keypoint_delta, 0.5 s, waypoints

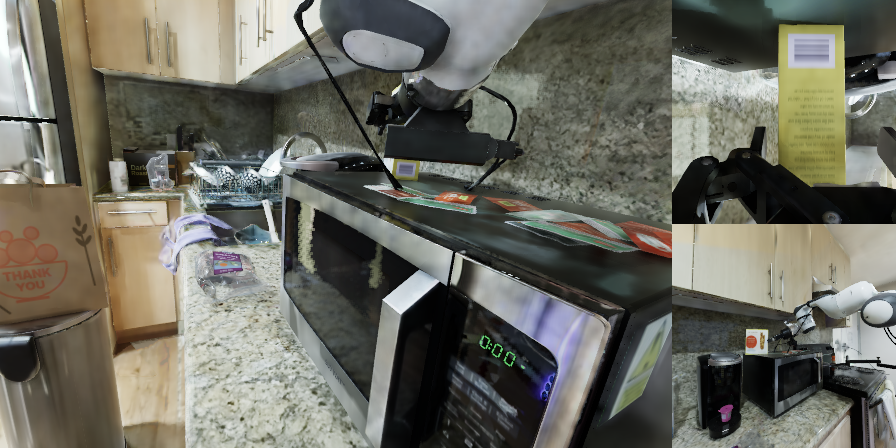R 117 -7 571, 1 38 92, -100 -1 1, 81. Camera 366, 2 28 96, 100 -7 0

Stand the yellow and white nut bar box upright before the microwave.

R505501522490494499526495503
